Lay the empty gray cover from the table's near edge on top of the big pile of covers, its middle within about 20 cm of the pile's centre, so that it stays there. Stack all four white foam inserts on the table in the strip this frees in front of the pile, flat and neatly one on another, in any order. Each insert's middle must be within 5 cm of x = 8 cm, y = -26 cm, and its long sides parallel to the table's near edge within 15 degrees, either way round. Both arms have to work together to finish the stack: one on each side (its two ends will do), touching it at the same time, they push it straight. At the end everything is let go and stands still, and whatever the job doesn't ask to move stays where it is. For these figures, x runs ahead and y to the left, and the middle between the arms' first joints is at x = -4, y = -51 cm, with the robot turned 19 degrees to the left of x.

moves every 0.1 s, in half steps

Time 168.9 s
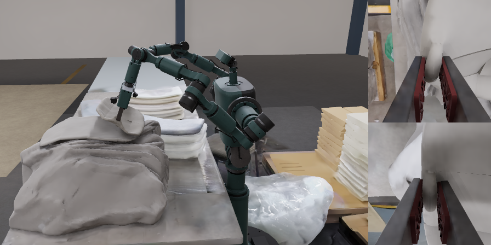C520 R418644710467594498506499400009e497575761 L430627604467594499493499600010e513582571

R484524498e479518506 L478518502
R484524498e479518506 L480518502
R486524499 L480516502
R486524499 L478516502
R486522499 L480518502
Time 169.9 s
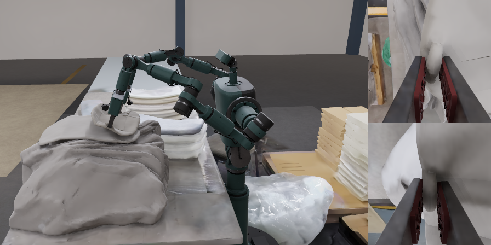C520 R410655711466594498504499400009e490583760 L420635604466594499494499600010e507588577

R494512499e489510509 L488510503
R494512499e487512507 L490508501
R494512497 L492508501
R494508499 L492508501
R496508500 L492506501
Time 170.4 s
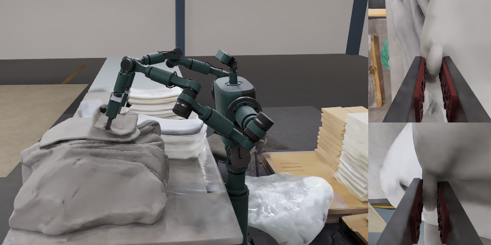C520 R408658710466594498503499400009e488585760 L418637604466594499494499600010e506590578

R496508500 L494506501
R496508500 L494506501
R496506500 L494504499
R496506500 L496504502
R498506500 L494504501
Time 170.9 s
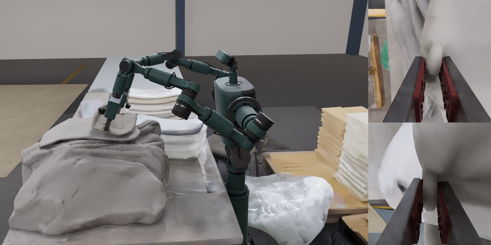C520 R407660710466594498503499400009e487587760 L416639604466594499494499600010e505591579

R498506500 L494504499
R498506498 L496504502
R496506498e489510505 L496504502
R496504500e489510507 L494504499
R498506500 L494504499
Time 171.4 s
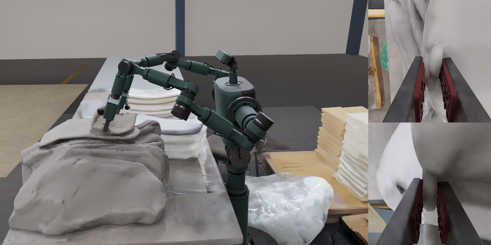C520 R406661710466594498503499400009e486588760 L415640605466594499494499600010e504593580

R498506500 L496504502
R498506500 L496504502
R498504500 L496502500
hold
hold
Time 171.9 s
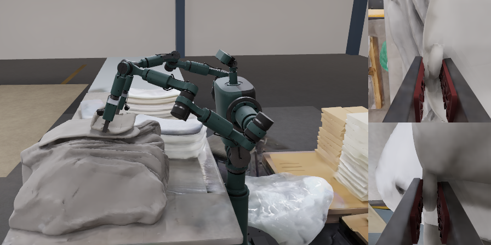C520 R406662710466594498503499400009e486589760 L414640605466594499494499600010e504593581

hold
hold
hold
R504490502502498500540 L502490500500498502540
R508478505500498500540 L506482499500498502540
R508474503500502500540 L508478497498502500540
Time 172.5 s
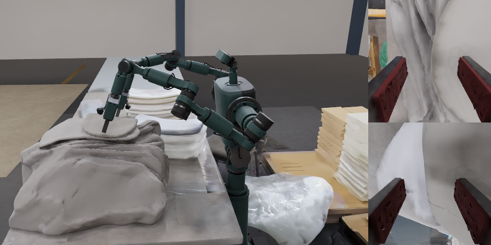C520 R408660711466594499506500400048e486588761 L415638604465594499491498600049e504592581

R508474503500502500540 L508476497498502500540
R510474505498500500529 L510476497500502500527
R508476503500500502512 L510480497500502500510
R508476505 L510480499
R512476503 L512480497
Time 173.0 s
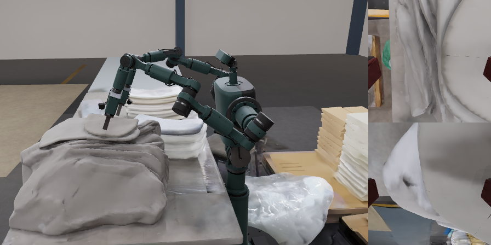C520 R410653711466594499506501400085e489583762 L417633604465594498491498600085e506589580

R514476503 L514480497
R514474503 L514480497
R512474503 L514480499
R512478503e503492512 L514482499
R512478503e503492512 L514482497
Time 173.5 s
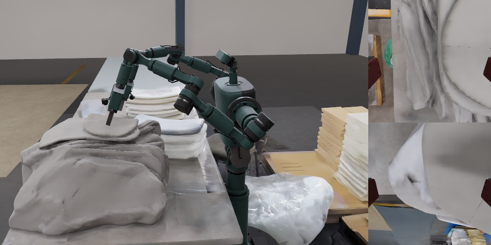C520 R414647712466594499506501400085e491580765 L421628603465594498491498600085e508586579

R512476503 L514480497
R514476503 L514480497
R514476503 L514480499
R512474503 L514478499
R512476503 L514480497
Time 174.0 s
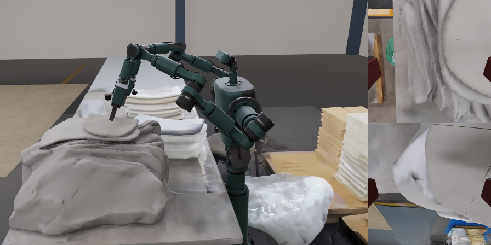C520 R417641713466594499506501400085e494576766 L425622603465594498491498600085e511583577

R506488501 L508490499
hold
hold
hold
R500500502498504498500e500500500
R502502504496510498500e500500502
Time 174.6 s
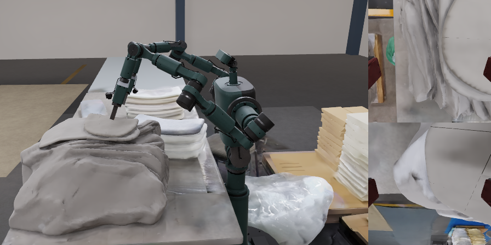C520 R418639713466594498504499400085e494575767 L425622603465594498491498600085e511583577

R503504508496518500500e500500504
R505506515494526497500e499500506
R504508519492532495500e499500506
R506512521492538495500e499498506
R508512523490542495500e501498508
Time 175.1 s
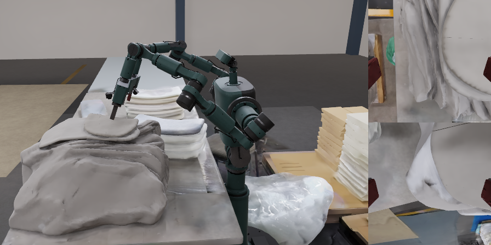C520 R419642718469595502474493404085e494575768 L425622603465594498492499600085e511583577

R508512525490546497500e501496510
R507514527490550497500e501498510
R509514529490550495500e501498510
R509512529490550497500e501498510
R509512527492548497500e501498510
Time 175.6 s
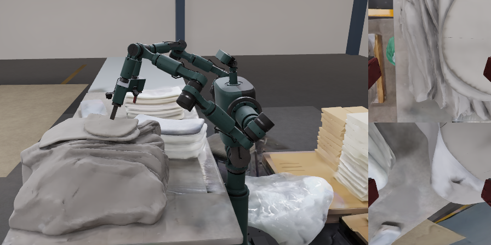C520 R422645725474596507432487428085e494575771 L425622603465594498492499600085e511583577

R511512527492546497500e501498508
R510512525492544499500e501498508
R508510523494540497500e499500506
R508508519496536498500e498502504
R507508515496530500500e500500504
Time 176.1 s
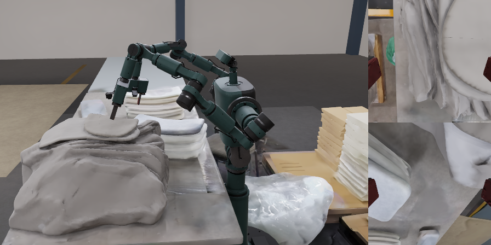C520 R425648731479597510410484460085e495574773 L425622603465594498492499600085e511583577

R503506510496520500500e502498504
R503502506498512500500e500500502
Re500500500
hold
hold
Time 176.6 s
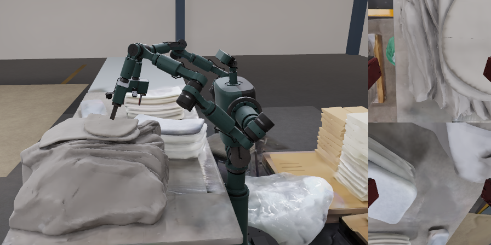C520 R425649732480597511407484467085e495574774 L425622603465594498492499600085e511583577

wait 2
R507510509500506496500e498502500
R533534530501526488500e497502506
R561558552504548478500e497502514
R580566566507560475500e496504516
R585562569511564475500e498502518
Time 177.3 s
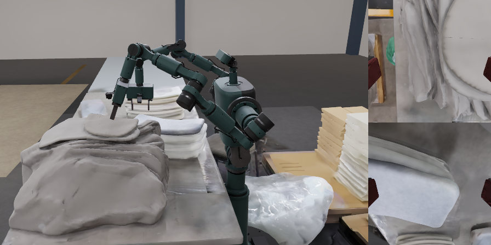C520 R440661744502598518400501506085e494575776 L425622603465594498492499600085e511583577

R579550558510554477500e496504516
R551530535508534485500e499502512
R519510514503512494500e500500504
R504502502
hold
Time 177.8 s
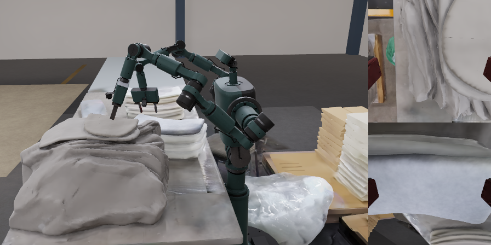C520 R449667750515597521404509527085e493576778 L425622603465594498492499600085e511583577

hold
hold
R490498497498502500500e494506501
R467494491490506499500e477524512
R445492490480510496500e461542524
R436496500477514494500e455554530
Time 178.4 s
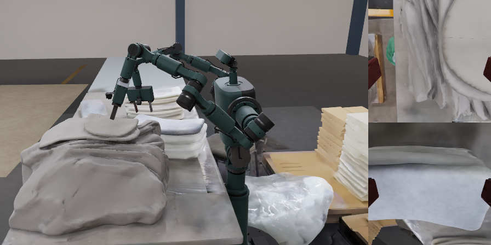C520 R440665749517598510406513531085e489581781 L425622603465594498492499600085e511583577

R445500510479516494500e461552528
R465502512486512497500e476534520
R487502507496504498500e491514507
hold
hold
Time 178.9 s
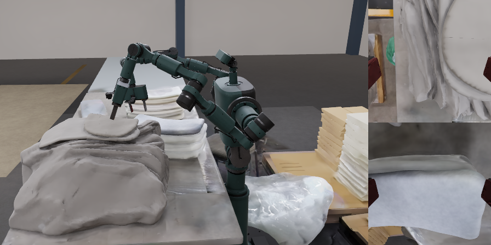C520 R434665751520598501409519536085e483589784 L425622603465594498492499600085e511583577

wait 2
R492532499502500500500e491514493
R474616495510500501500e469556469
R466708495518496502500e450604443
R480762496522490504500e449638430
R503766494522486504500e463648430
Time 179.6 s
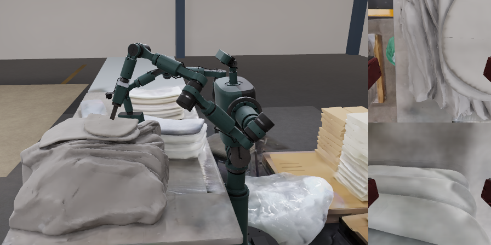C520 R428712750517597515406511533085e475608774 L425622603465594498492499600085e511583577

R519724490516484504500e482632440
R521640490508488503500e494584463
R500500500500500500500
R500500500500500500500
R460540498502496516500
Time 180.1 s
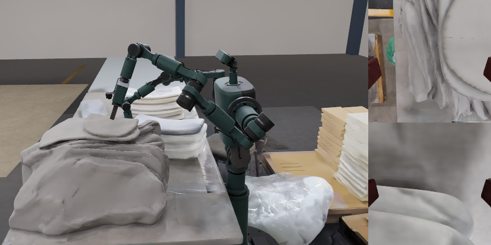C520 R427727750513597519405507531085e473619769 L425622603465594498492499600085e511583577

R512538497
R494496499
hold
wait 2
R505508507
R513516515502500500500
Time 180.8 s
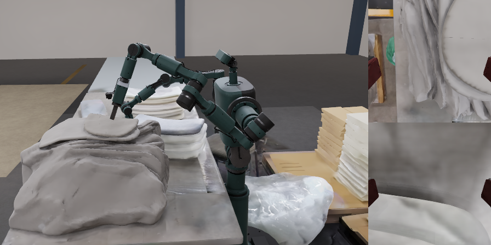C520 R429731750513597519405507529085e472622768 L425622603465594498492499600085e511583577

R514518518502498500500
R512516517502498498500
R514516518502498498500
R509510509
R503504514500502500500
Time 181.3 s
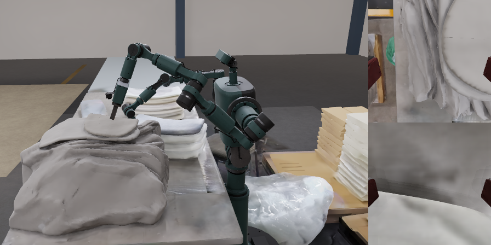C520 R432735754514597521404507528085e472622771 L425622603465594498492499600085e511583577

R500504524500506500500
R501504528500506500500
R501504528500506500500
R501504528500506500500
R501506526500506500500
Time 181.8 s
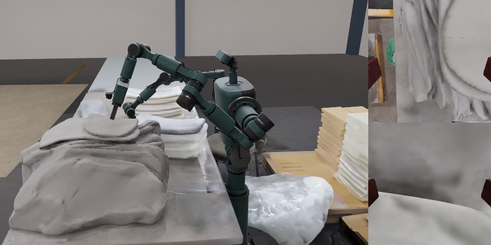C520 R432736761514597520406507534085e472621776 L425622603465594498492499600085e511583577

R502504522
R502502524500506500500
R503500526500508500500
R503500528500508500500
R503500528500508500500
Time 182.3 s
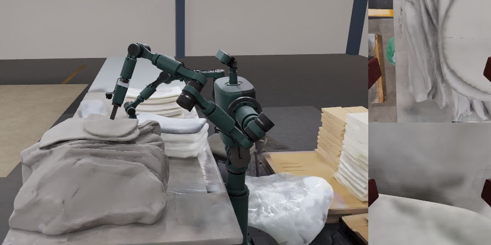C520 R433736768516597519409507540085e472620780 L425622603465594498492499600085e511583577

R503500528500508500500
R503500528500508500500
R503500528500508500500
R503500514
R503500514500504500500
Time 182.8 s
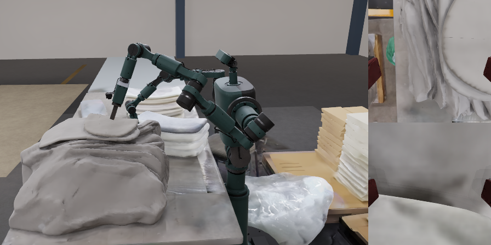C520 R433736774517597518411507546085e472619785 L425622603465594498492499600085e511583577

R504500524500506500500
R505498529500508500500
R505498527500508500500
R505500527500508500500
R505500527500508500500
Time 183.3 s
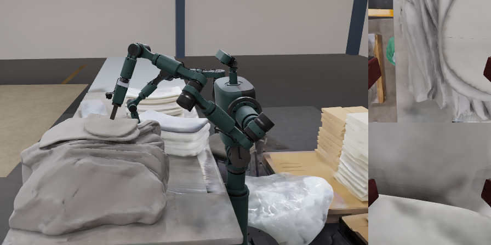C520 R435736781518597516415507552085e473618790 L425622603465594498492499600085e511583577

R507500529500508500500
R504500517
R504500517500504500500
R508500523500506500500
R509500527500508500500
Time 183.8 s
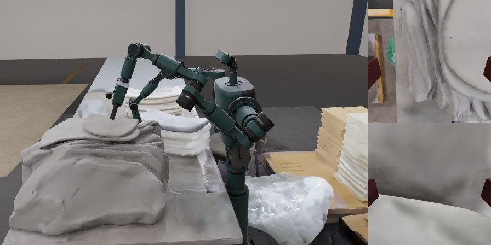C520 R436736787519597515418507557085e473617795 L425622603465594498492499600085e511583577

R507500527500508500500
R509500527500508500500
R509500527500508500500
R509500527500508500500
R505500515
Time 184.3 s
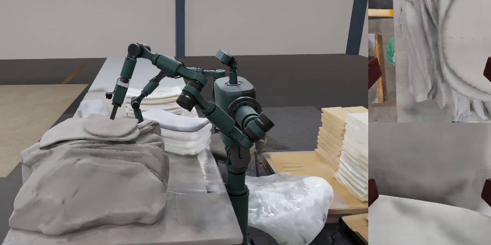C520 R439736794520597514423507563085e475615800 L425622603465594498492499600085e511583577

R507500515500504500500
R510500523500508500500
R511500527500508498500
R512500525500508500500
R512500525500508500500
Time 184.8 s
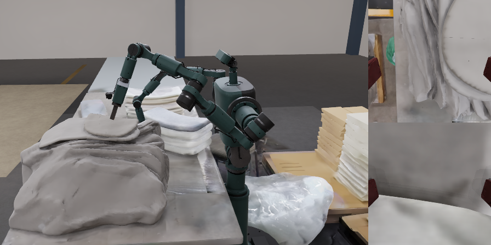C520 R441736800521597512427507568085e476614804 L425622603465594498492499600085e511583577

R512498525500508500500
R512500525500508500500
R507500515
R509500513500504500500
R512500521500506500500
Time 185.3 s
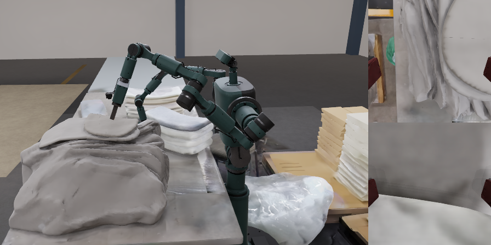C520 R444736805521597511431507572085e478613808 L425622603465594498492499600085e511583577

R513500525500508500500
R514500524500508500500
R514500524500508500500
R514500524500508500500
R514500524500508500500
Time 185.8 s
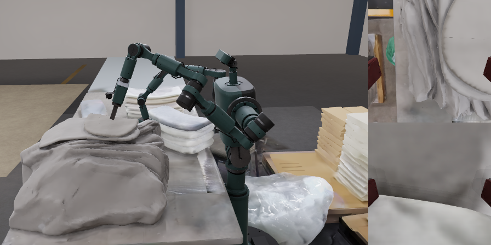C520 R447736811522597509436507577085e480612813 L425622603465594498492499600085e511583577

R509500515
R498490500
R489482491
R485480488
R485478488
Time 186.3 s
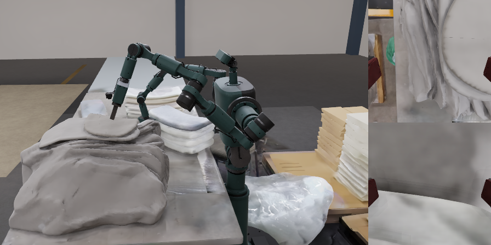C520 R447733812523597510437507578085e480611813 L425622603465594498492499600085e511583577

R487478489
R487478489
R485478488
R487482489
R495492493
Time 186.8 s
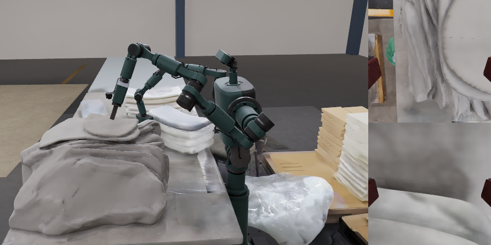C520 R443728809523597510437507578085e480608811 L425622603465594498492499600085e511583577

hold
hold
hold
R501488494502498498500e497492488
R506458482507494493500e498472462
R511420471513490489500e503444434
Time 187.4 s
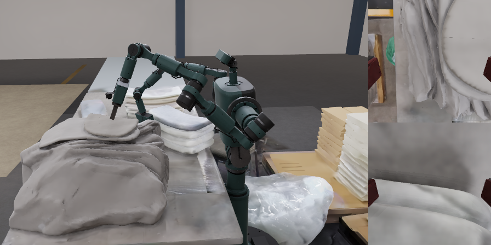C520 R444721806526596514436507576085e481604805 L425622603465594498492499600085e511583577

R515386471517490490500e513422411
R515358475521494492500e529410396
R513346487527498495500e541412396
R515352491524502498500e550424405
R515376495520504502500e548440424
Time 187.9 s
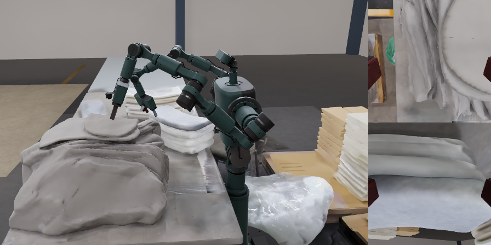C520 R448684801531589533434495575085e488583781 L425622603465594498492499600085e511583577

R508424497512504503500e533464455
R502472498e512488483
R500496500
hold
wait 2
R506500503500502500500e500500500
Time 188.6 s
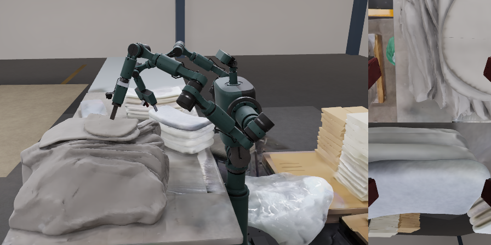C520 R450678801531588536435492576085e492579776 L425622603465594498492499600085e511583577

R518500516504510498500e502498500
R537502534508520497500e504498500
R557502548511528495500e506494503
R575498558513538495500e510492503
R590494565517548496500e510490503
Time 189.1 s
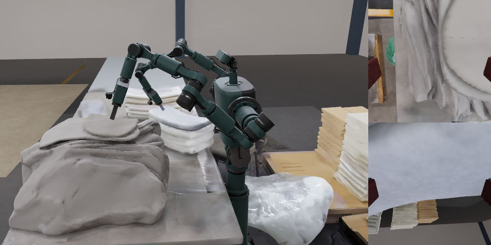C520 R464678813544583534457486589085e494578776 L425622603465594498492499600085e511583577

R605490571521556496500e512490505
R620484570522564496500e513488507
R628478565522572498500e515488510
R633476554524578502500e517486510
R634474542528584503500e519484512
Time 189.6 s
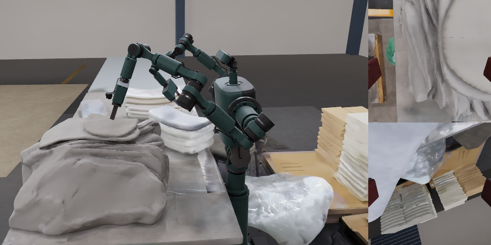C520 R498673829563577515521465591085e498575779 L425622603465594498492499600085e511583577

R632472525528590505500e519484514
R624474511525592509500e521484514
R613478497525594511500e520482516
R598484486525596511500e522482516
R581488478523596512500e522482518
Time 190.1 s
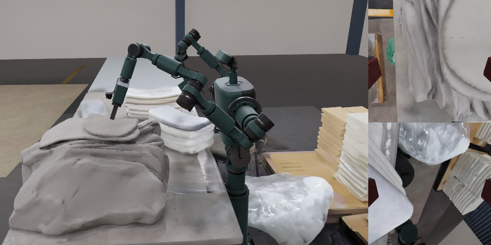C520 R529667830553582480584453528085e503570783 L425622603465594498492499600085e511583577

R563494474521592514500e524482517
R545498472518588516500e525482515
R531500473515582516500e523484514
R516500478513576515500e521486514
R508502483511568515500e521486510
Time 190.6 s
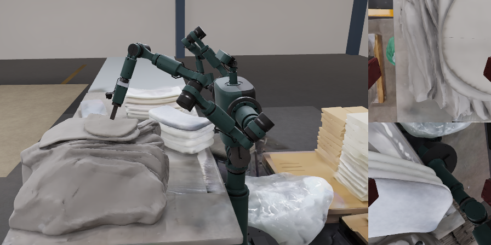C520 R539666823517592464581466452085e509566787 L425622603465594498492499600085e511583577

R501502488507558513500e519488510
R499502492505546511500e513492507
R497500494503532508500e510494503
R498500498502518504500e506496501
R500500500502506502500e502498500
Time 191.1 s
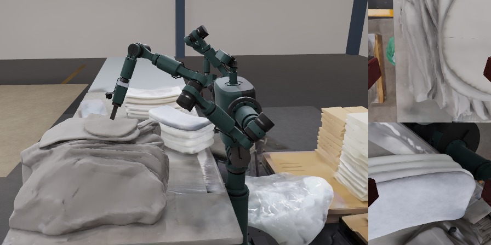C520 R538667822499594465564474427085e512564789 L425622603465594498492499600085e511583577

hold
hold
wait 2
R500508504500498498500e495504506
R497528512500494498500e490510523
R494554519500490498500e485516545
